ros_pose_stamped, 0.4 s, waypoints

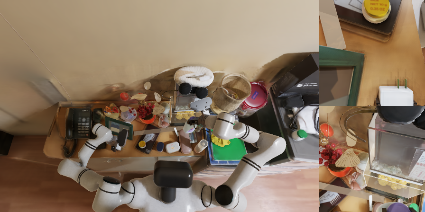R 356 -130 310, 38 16 -91, 39 -92 0, 42. L 265 326 22, 0 -3 -100, -99 12 0, 52. Camera 23 34 1190, 42 2 -91, 5 -100 0
right_pose: {position: {x: 0.3561, y: -0.1303, z: 0.3104}, orientation: {x: -0.958, y: -0.194, z: -0.205, w: 0.044}}
right_gripper: {position: 0.0416}
left_pose: {position: {x: 0.2646, y: 0.3264, z: 0.0216}, orientation: {x: 0.664, y: -0.747, z: 0.011, w: 0.013}}
left_gripper: {position: 0.0519}

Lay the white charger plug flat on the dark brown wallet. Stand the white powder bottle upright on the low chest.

right_pose: {position: {x: 0.3647, y: -0.2859, z: 0.3128}, orientation: {x: -0.975, y: -0.085, z: -0.206, w: 0.019}}
right_gripper: {position: 0.0308}
left_pose: {position: {x: 0.2646, y: 0.3264, z: 0.0215}, orientation: {x: 0.664, y: -0.748, z: 0.010, w: 0.014}}
left_gripper: {position: 0.0425}
